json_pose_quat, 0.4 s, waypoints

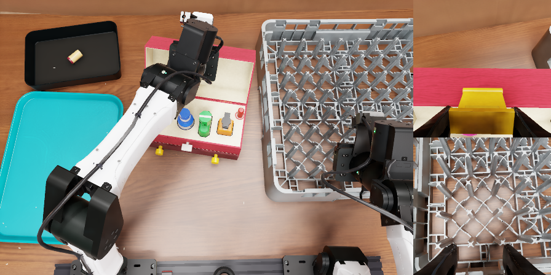R 237 -265 215, 55 -3 -83, -6 -100 0, 32. L 478 41 227, 74 -13 -66, -18 -98 -1, 43. Camera 32 36 907, 33 -1 -94, -2 -100 1
{"right": {"position": [0.237, -0.265, 0.215], "rotation": [0.008, 0.957, -0.030, 0.289], "gripper": 0.032}, "left": {"position": [0.478, 0.041, 0.227], "rotation": [0.033, 0.908, -0.082, 0.409], "gripper": 0.043}}

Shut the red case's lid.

{"right": {"rotation": [0.008, 0.957, -0.029, 0.288], "gripper": 0.033}, "left": {"position": [0.430, 0.049, 0.240], "rotation": [0.032, 0.906, -0.079, 0.414], "gripper": 0.039}}
